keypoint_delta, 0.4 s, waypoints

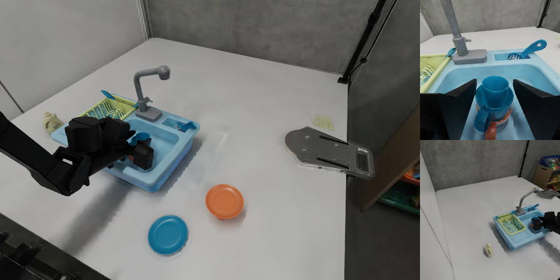R -199 462 468, 42 34 84, 88 7 -47, 55. Camera 576, 1 71 71, 100 -1 0

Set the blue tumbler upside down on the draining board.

R505503507506502497491501505
